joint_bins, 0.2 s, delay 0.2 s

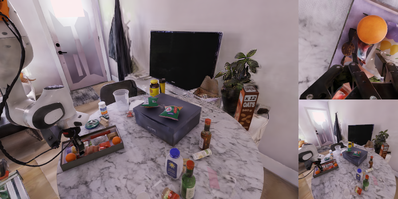R joints 38 23 -1 -158 17 181 24, 304 198 44, 0 0 -100, 8 100 0, 34. Camera 150 -427 588, 66 59 -47, 64 -76 -6

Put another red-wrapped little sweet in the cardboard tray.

138 125 107 150 123 99 150 101
